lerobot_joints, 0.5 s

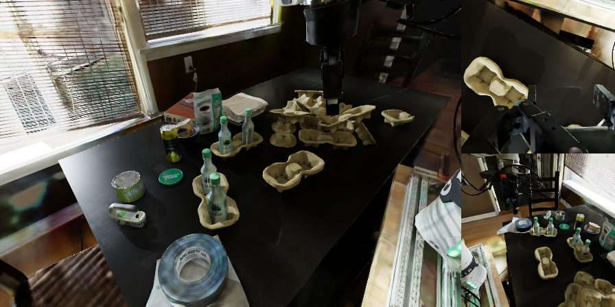R joints 8 -35 9 -151 0 104 -2, 290 70 362, -18 -15 -97, -31 95 -9, 64. Camera 199 506 540, 50 -64 -58, -80 -59 -4
{"j1.pos": 7.5, "j2.pos": -34.6, "j3.pos": 9.1, "j4.pos": -151.1, "j5.pos": -0.3, "j6.pos": 104.5, "j7.pos": -1.7, "grip.pos": 73}

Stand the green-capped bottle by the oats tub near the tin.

{"j1.pos": 1.8, "j2.pos": -20.4, "j3.pos": 7.4, "j4.pos": -144.1, "j5.pos": -3.4, "j6.pos": 114.1, "j7.pos": 1.8, "grip.pos": 70}
